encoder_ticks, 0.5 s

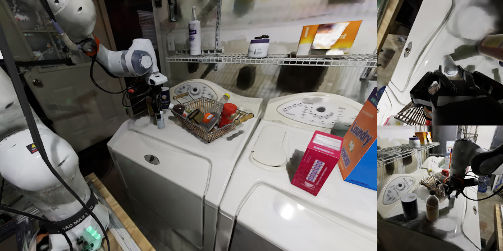R joints 9 -7 10 -138 -5 133 69, 462 139 81, 6 -6 -100, 73 69 0, 48. Camera 44 -447 423, 63 58 -51, 66 -75 -4
2146,1963,2156,472,1990,3566,2836,48

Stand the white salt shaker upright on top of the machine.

2153,1889,2152,522,2010,3440,2814,84
